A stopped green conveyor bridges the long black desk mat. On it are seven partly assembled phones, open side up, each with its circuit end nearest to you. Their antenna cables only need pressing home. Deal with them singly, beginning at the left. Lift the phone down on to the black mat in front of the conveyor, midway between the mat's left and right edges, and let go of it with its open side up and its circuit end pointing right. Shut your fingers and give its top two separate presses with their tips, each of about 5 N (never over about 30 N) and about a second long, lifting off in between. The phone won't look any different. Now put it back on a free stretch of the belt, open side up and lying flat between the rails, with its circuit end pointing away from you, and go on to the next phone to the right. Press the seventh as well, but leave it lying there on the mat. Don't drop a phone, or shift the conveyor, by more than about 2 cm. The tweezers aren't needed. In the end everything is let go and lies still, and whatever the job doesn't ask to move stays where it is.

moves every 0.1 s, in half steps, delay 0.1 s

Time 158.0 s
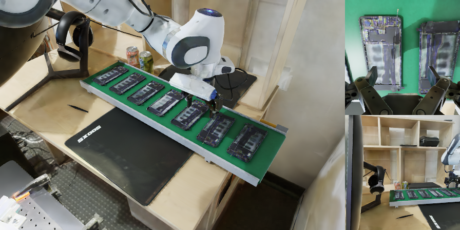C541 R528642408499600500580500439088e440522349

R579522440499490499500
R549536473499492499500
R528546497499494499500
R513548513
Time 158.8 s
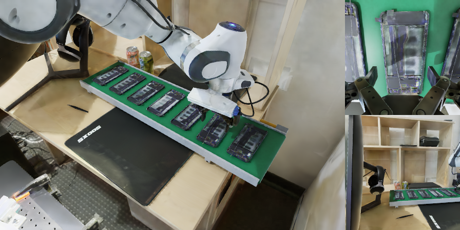C541 R538646396498600499582501442088e446526346

R516522513
R516522513
R516524513
R516524513
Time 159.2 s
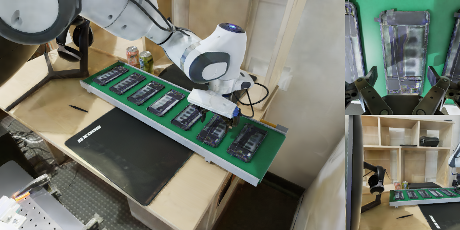C541 R538647396498600498582501442088e446526346

R516526513
R516524513504498496500
R517520514504498496500
R518518513504498496500
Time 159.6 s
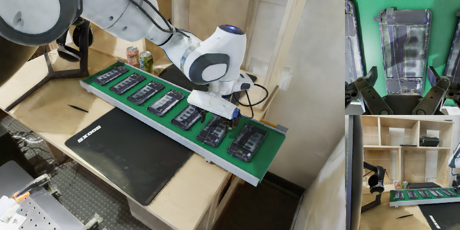C541 R538648396498600498582501442088e447527346

R518518513504498496500
R517518514504498496500
R514516511
R510512510
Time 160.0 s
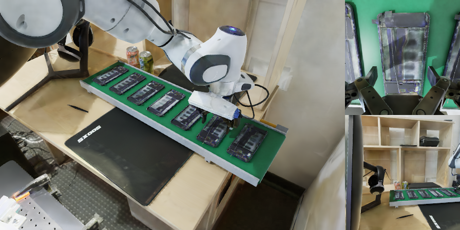C541 R540649397499600499582500443088e447528347

R504506507
R501500504
R500496503
R499496501
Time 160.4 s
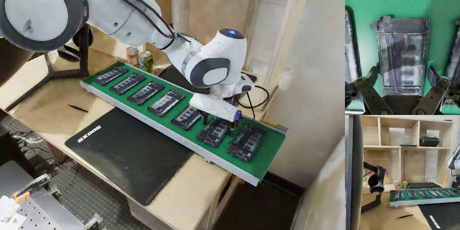C541 R541651398500600500582500443088e448530347

hold
R496498499
R497498497
R497498497
R497498497
R497498497
R497498497
R497498497500500500460
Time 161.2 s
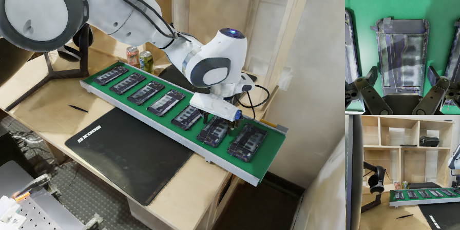C541 R541651398500600500582500443088e448530347

R497498497500500500460
R496498499500500500460
R496498499500500500460
R496498499500500500460
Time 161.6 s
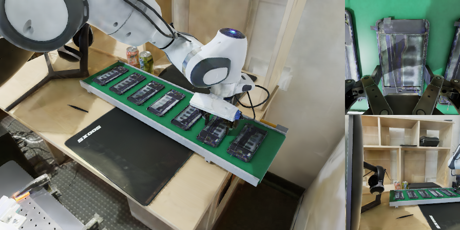C541 R541651398500600500582500443076e448529347

R496498499500500500460
R496486499
R496476499
R486460497500494500490
R476446496500488500490
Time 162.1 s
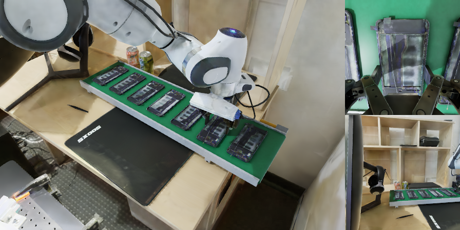C541 R541650398500600500582500443076e448529347

R442452491499472501490
R414462488497458500490
R373476481497436500490
R343484477496420499490
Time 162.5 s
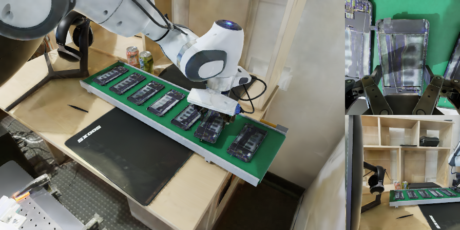C541 R535645398499600502590501456076e444522344

R319488470497406497490
R307486468499400496490
R303482463499396496490
R303480461500394494490
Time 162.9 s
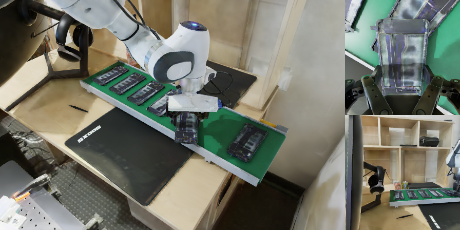C541 R510645397498600500600502501076e435510340

R309484461501394496490
R313490462501396496490
R336510465501406496490
R358528470503418494490
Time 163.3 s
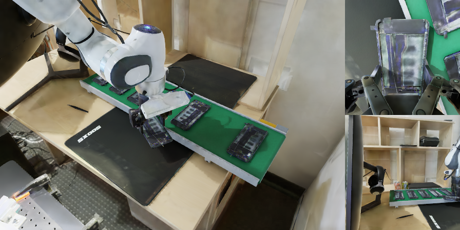C541 R481646393497600500585503552076e425500333

R399544477503438494490
R429554484501452493490
R466552492500470494490
R490550501501484496490
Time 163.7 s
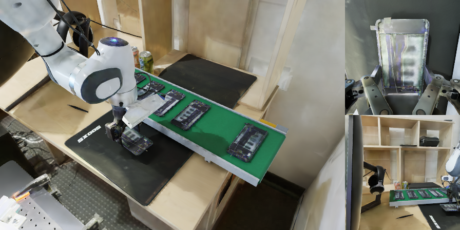C541 R463653389498600500564502576076e421498332

R504542510501492496490
R510538513
R511528514
R514520514
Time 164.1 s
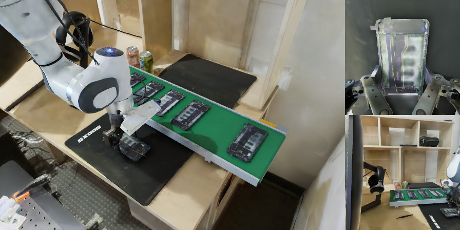C541 R461658388498600500561501579076e423500334

R516514515
R516512515
R517512517
R517514517
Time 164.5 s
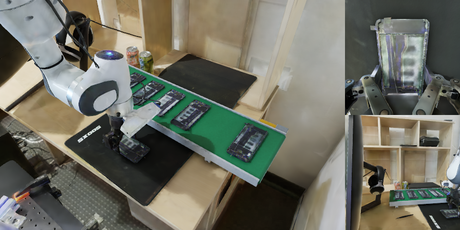C541 R461660388498600500561501579076e424501335

R517512517
R517510517
R517508517
R517508517
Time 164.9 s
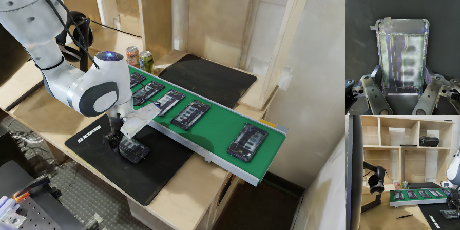C541 R461660388498600500561501579076e424502336

R517506517
R514508514
R510506510
R504504504
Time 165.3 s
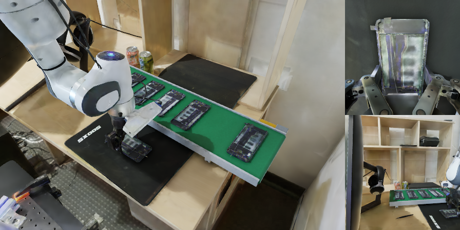C541 R463661389500600500560500580076e425502337

hold
hold
hold
hold
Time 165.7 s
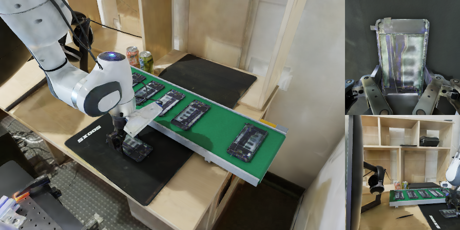C541 R463662390500600500560500580076e425503338

hold
hold
hold
hold
hold
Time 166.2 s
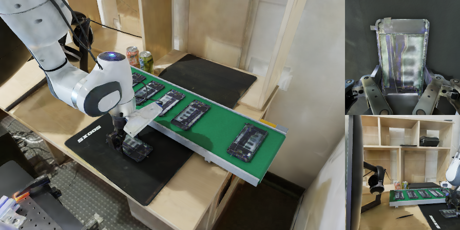C541 R463662390500600500560500580076e425503338

hold
R499496499500500500514
R497496500500500500512
R497482500500500500512
R497468500500500500507
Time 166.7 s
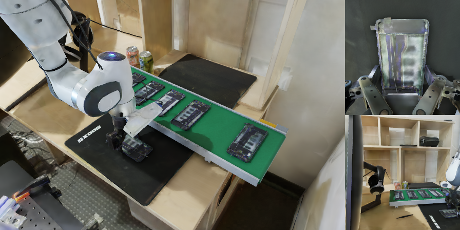C541 R463662390500600500560500580085e425503337

R497466497500518500500
R494470494499536501500
R490482490499574504500
R489492489497606506500
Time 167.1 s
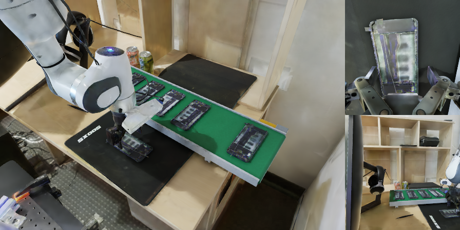C541 R465658391502600502569497572088e423501336

R487498490497632506500
R486500492497646506500
R486500494499652507500
R489502494499654507500
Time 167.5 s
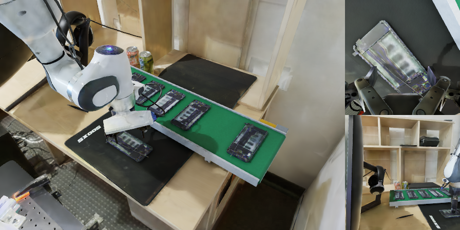C541 R465657391502600501599497515088e420501338

R490502493499634507500
R490504493497614506500
R490506493497572506500
R489508492496540507500
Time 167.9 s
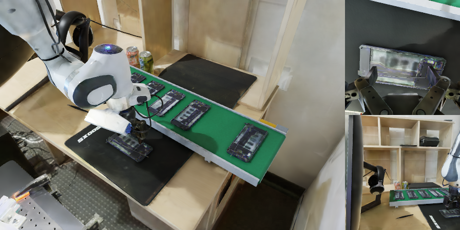C541 R465656392503600502587498451088e416501340

R490508490496520507500
R491508489496510507500
R493508490496506507500
R490508490496504507500
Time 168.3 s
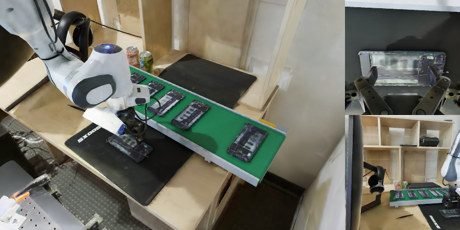C541 R465656392503600501581499441088e415501340

R491508494497502506500
R496506499
R500504503
R503504503
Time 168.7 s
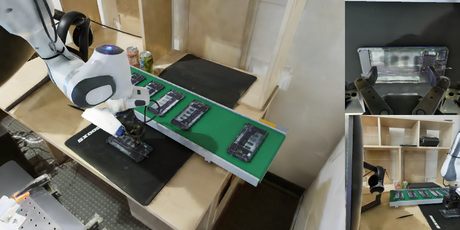C541 R463657390500600500579500439088e415501340

R504502504
R503504503
R503504503
hold
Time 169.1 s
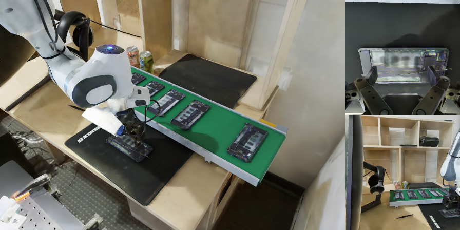C541 R463657391500600500580500440088e415501340

hold
hold
hold
hold
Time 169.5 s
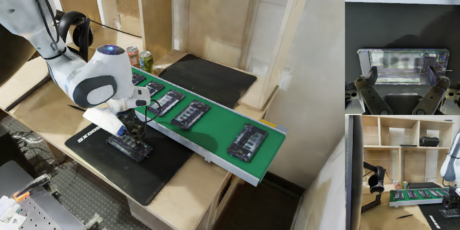C541 R464657391500600500580500440088e415501341

hold
R500498500500500500460
R500500500500500500460
R499500499500500500460
R499500499500500500460
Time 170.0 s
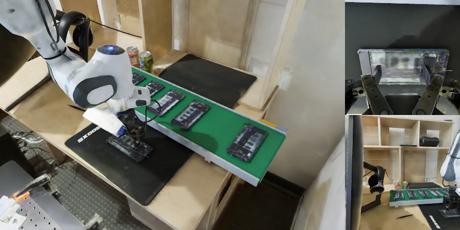C541 R464657391500600500580500440071e415501341

R499502499500500500460
R499502499500500500460
R499504499500500500460
R499506499500500500461
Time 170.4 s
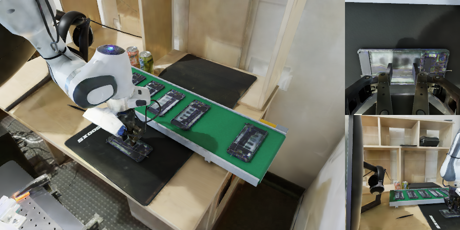C541 R464657391500600500580500440034e415501341

R499508499500500500470
R500508500501500499479
R500508500501500499489
R500508500
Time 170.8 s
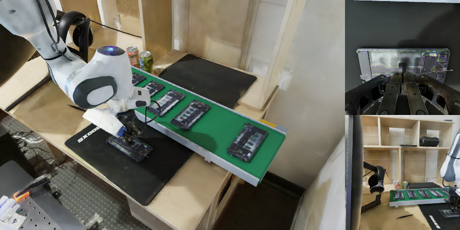C541 R463658390500600499580500440001e416501341

R501508499
R500506497
R500506497
R499506496
R499506496
R499506496
R499506496
R499506496
R499506496
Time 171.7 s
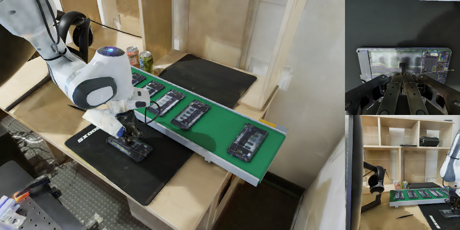C541 R463659390499600499580500440000e416502342

R499506496
R499506496
R499506496
R499506496
R499506496
R499506496
R499506496
R499506496
R503484500
R506464503
R504470504
R504478501
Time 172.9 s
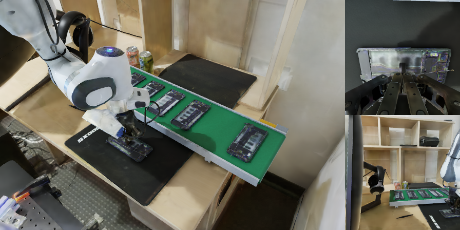C541 R463658391500600500580500440000e416501341

R501490499
R501500496
hold
hold
hold
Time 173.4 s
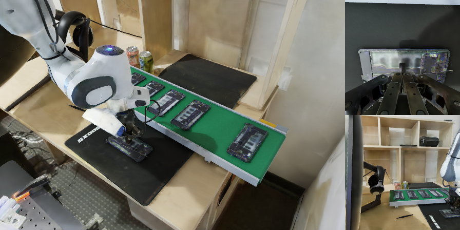C541 R463658391500600500580500440000e415501341

hold
R501496499
R501496499
R501496499
R501496499
R501496499
R501496499
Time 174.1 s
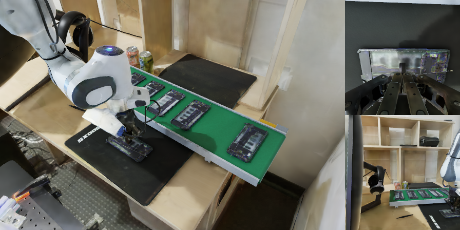C541 R463658391500600500580500441000e416501341

hold
hold
hold
hold
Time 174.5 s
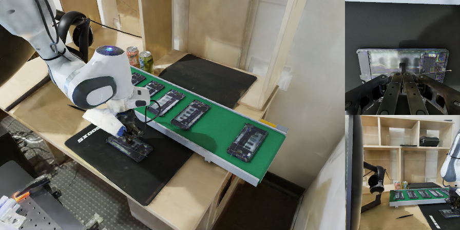C541 R464658391501600500580499440000e416501341

hold
R499500501
R499504501
R499508501
R499510501
R497510500
R496512499
R494512497
R496512496
R494514494
R494514494
R493514496
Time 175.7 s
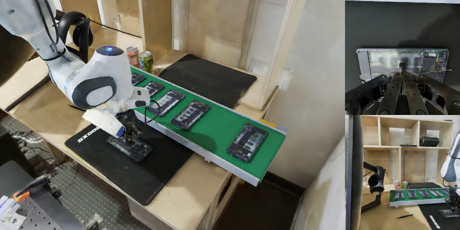C541 R464658390501600500580499440000e416501341

R494512497
R496512499
R497512500
R497512500
R497510500
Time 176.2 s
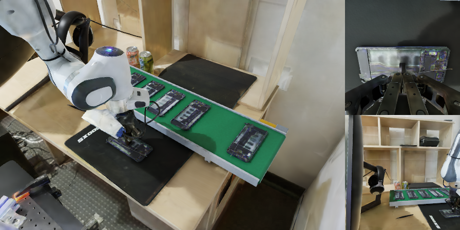C541 R463658390500600499580499440000e416501341

R500510500
R503508503
R503506503
R503506503
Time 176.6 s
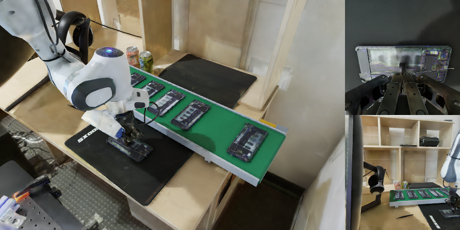C541 R463659390500600499580500440000e416501341

R503506503
R503506503
R503506503
R503506503
R503506503
R503506503
R501506501
R506484506
R507464510
R507470510
R507478507
R503492503
R501502501
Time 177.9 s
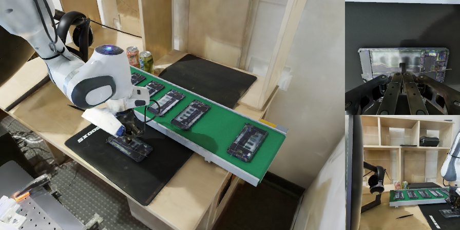C541 R463657391500600501580500440000e415501340

hold
hold
hold
hold
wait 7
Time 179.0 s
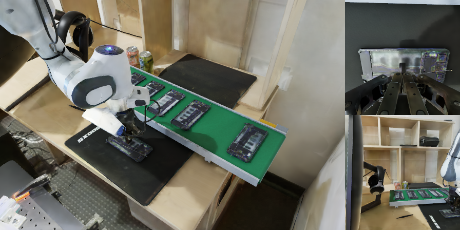C541 R464657391500600500580500440000e416501340

hold
hold
hold
hold
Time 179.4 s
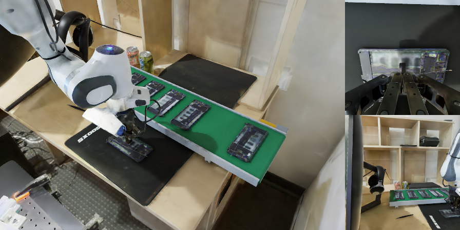C541 R464657391500600500580500440000e415501341

hold
R499498499500526500540
R497496497500552500540
R496498496500590500540
R493500496501620501540
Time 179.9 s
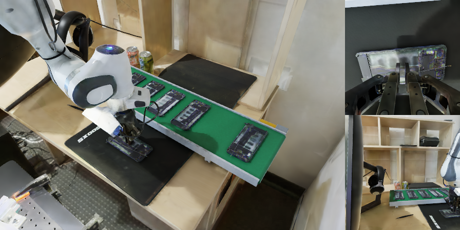C541 R464657390501600499570499429015e415501341

R491504497501638501540
R493508499501646501540
R494512500501648501540
R497516500500648500540
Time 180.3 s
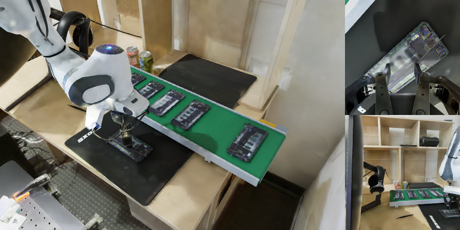C541 R464657390500600499509499400050e411501343

R497518500500626500533
R500520500500604500525
R500520500500566500516
R501520499500538500508
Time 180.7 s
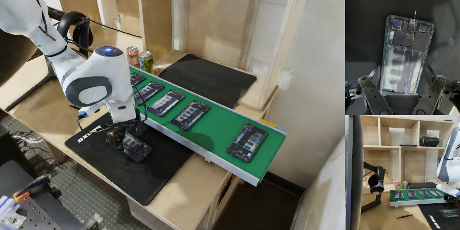C541 R463659390500600499450500413084e407503347

R501518499500520500500
R501516499501512501500
R500512500501508501500
R499508499501506501500
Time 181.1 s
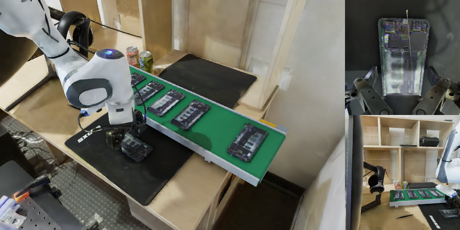C541 R464661390500600499442499419088e407505349

R497506500
R497506500
R497504500
R497504500
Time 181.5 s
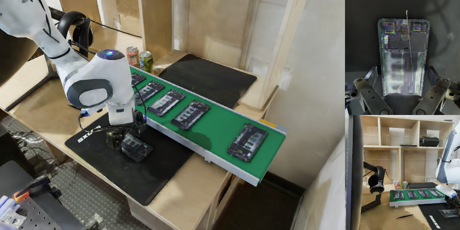C541 R464661390500600499441499420088e407505350

R497504500
hold
hold
hold
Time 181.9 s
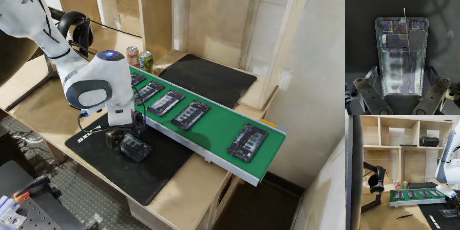C541 R463661390500600499439499420088e407505350

hold
hold
hold
hold
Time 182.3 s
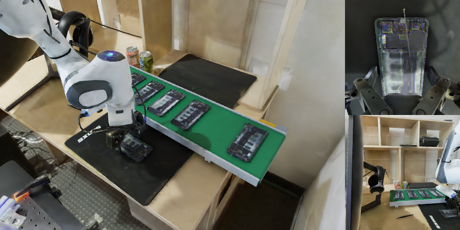C541 R463662390499600499439499421088e407505350

hold
hold
hold
hold
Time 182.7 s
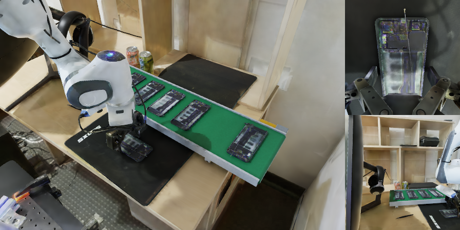C541 R463662390499600499439499420088e407505350

R500498500501500499460
R500498500501500499460
R500498500501500499460
R500498500501500499460
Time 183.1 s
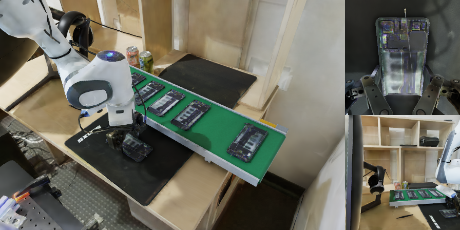C541 R463662390499600499440499420076e407505350

R500498500501500499460
R500498497501500499460
R500484497
R499468496
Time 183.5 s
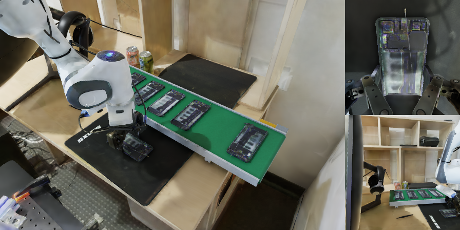C541 R464661390500600500440500420076e407505349

R508436497500494500490
R518406498500488500490
R542392502499472504490
R561390504499458507490
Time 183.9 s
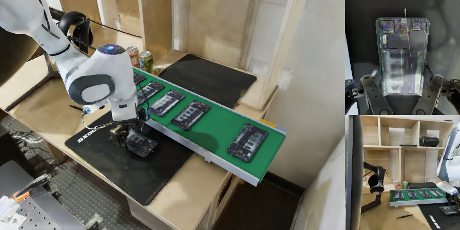C541 R468655391503600500444502417076e407503347

R600416506499434507490
R637444509497416506490
R667472510494404503490
R683492514492396503490
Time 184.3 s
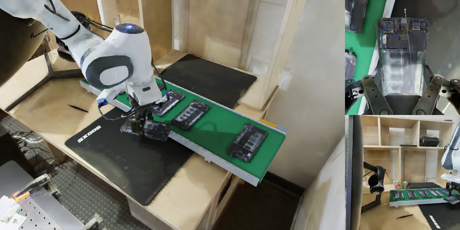C541 R483643393502600503474504403076e412500340

R690508521490392501490
R693518527489390500490
R690522530489392500490
R688522531489394503490
